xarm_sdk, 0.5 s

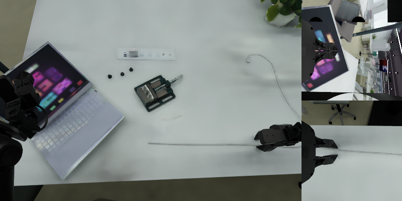R 539 -470 20, -1 1 -100, 97 26 0, 28. L 564 519 169, 71 55 -44, 61 -79 0, 0. Camera 277 39 852, 39 0 -92, 18 -98 8
right.set_servo_cartesian([539.0, -470.5, 20.0, -179.8, -0.7, 105.2])
right.set_gripper_position(222)
left.set_servo_cartesian([563.9, 518.9, 169.4, -179.9, -63.9, 37.4])
left.set_gripper_position(0)

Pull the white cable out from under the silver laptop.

right.set_servo_cartesian([535.7, -470.1, 53.7, -179.7, -0.8, 104.8])
right.set_gripper_position(799)
left.set_servo_cartesian([550.2, 493.9, 193.8, -180.0, -63.9, 37.5])
